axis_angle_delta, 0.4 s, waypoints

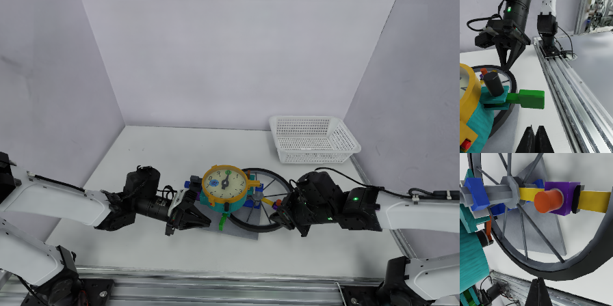R 183 -124 110, 35 58 -73, -39 -62 -68, 0. L 137 68 149, -14 -96 -25, -98 17 -7, 0. Camera -174 11 666, 75 0 -66, 2 -100 2

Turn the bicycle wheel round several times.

right position: 0.0 0.0 -0.7; rotation: -0.89 0.31 -0.33 1.0
